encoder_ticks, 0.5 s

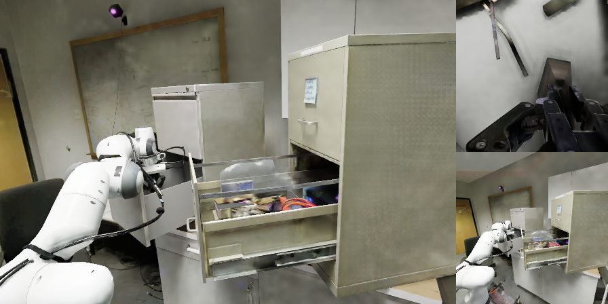R joints 30 52 8 -49 -7 106 -10, 666 450 162, 8 5 -100, -73 69 -3, 17. Camera -174 -568 662, 81 54 -24, 54 -84 -6
2391,2637,2137,1488,1970,3256,1933,17

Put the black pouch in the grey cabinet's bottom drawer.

2383,2635,2142,1462,1973,3295,1918,0
